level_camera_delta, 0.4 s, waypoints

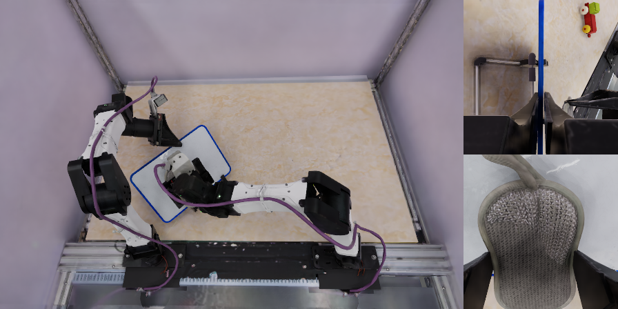R -185 819 370, -55 50 67, 75 -5 66, 81. L -212 771 495, 85 48 20, 50 -66 -56, 6. Camera 956, -4 87 50, 100 4 0

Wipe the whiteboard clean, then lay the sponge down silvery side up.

R569494521485501491481 L497494503501499501494
